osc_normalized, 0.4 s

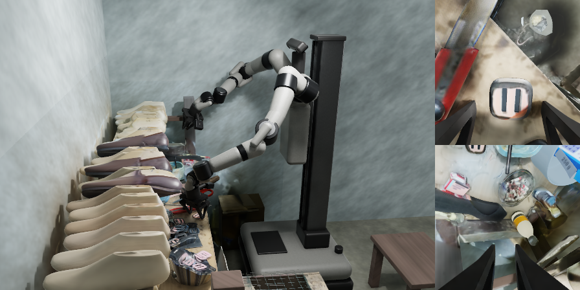R 489 -169 234, 44 -27 -86, 86 38 32, 19. L 459 307 14, -12 -12 -99, -72 70 0, 64. Camera 512 1806 859, -9 -94 -34, -100 9 0

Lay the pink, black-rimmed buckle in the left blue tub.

[0.000, 0.000, 0.000, 0.000, 0.000, 0.000, 0.56, 0.001, -0.006, -0.015, 0.000, 0.000, 0.000, -0.44]
